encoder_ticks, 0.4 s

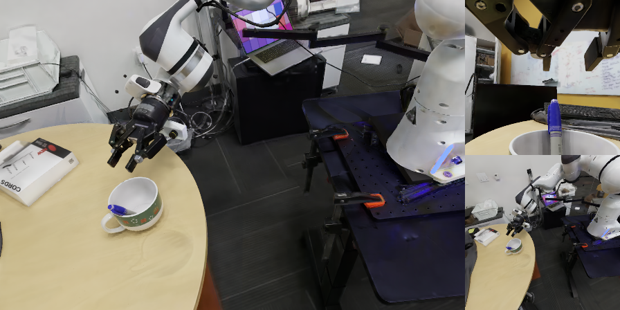R joints -71 75 56 -103 32 139 -131, 670 -32 182, 45 86 -23, 89 -46 2, 44. Camera 421 456 645, 0 -71 -70, -99 9 -10
1236,2898,2690,874,2413,3633,561,44

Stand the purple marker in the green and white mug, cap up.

1242,2872,2679,870,2410,3619,586,44
